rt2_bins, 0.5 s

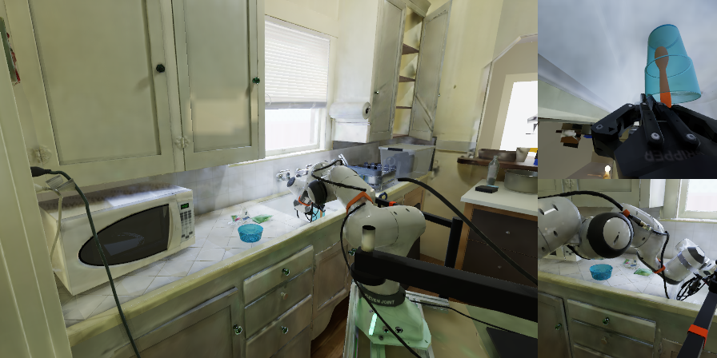R 316 -804 -25, -45 -61 -65, 82 -57 -3, 4. Camera 48 813 581, 36 -90 -24, -93 -37 0

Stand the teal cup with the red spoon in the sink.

0 128 128 128 129 128 128 254
